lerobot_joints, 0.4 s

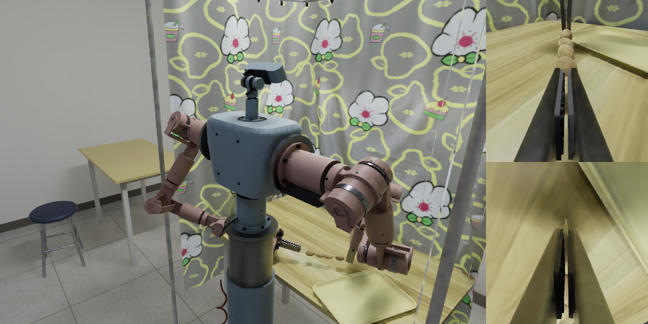R joints -64 93 73 -89 15 118 79, 382 -162 53, -9 12 -99, -83 -56 1, 1. L joints -58 -80 143 -102 7 -3 14, 263 12 61, 55 -81 -19, -83 -56 0, 1. Camera -629 -745 834, 59 74 -33, 78 -62 0
{"right_j1.pos": -63.8, "right_j2.pos": 92.9, "right_j3.pos": 73.1, "right_j4.pos": -89.5, "right_j5.pos": 14.5, "right_j6.pos": 117.5, "right_j7.pos": 78.8, "right_grip.pos": 2, "left_j1.pos": -57.9, "left_j2.pos": -80.2, "left_j3.pos": 143.4, "left_j4.pos": -102.3, "left_j5.pos": 6.6, "left_j6.pos": -3.1, "left_j7.pos": 14.2, "left_grip.pos": 1}

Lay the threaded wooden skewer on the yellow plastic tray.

{"right_j1.pos": -63.8, "right_j2.pos": 92.9, "right_j3.pos": 73.1, "right_j4.pos": -89.5, "right_j5.pos": 14.7, "right_j6.pos": 117.5, "right_j7.pos": 79.0, "right_grip.pos": 0, "left_j1.pos": -57.7, "left_j2.pos": -80.3, "left_j3.pos": 143.4, "left_j4.pos": -102.8, "left_j5.pos": 6.8, "left_j6.pos": -2.2, "left_j7.pos": 14.2, "left_grip.pos": 37}
